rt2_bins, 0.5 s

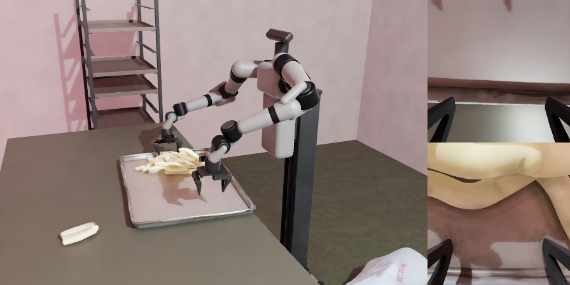R 424 -290 25, 1 26 -97, 100 -9 -1, 89. L 418 297 103, 0 -11 -99, -100 5 -1, 90. Camera 931 1690 836, -33 -88 -34, -94 35 0

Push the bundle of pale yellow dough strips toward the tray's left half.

0 128 129 125 128 128 128 2 159 163 113 121 130 125 2
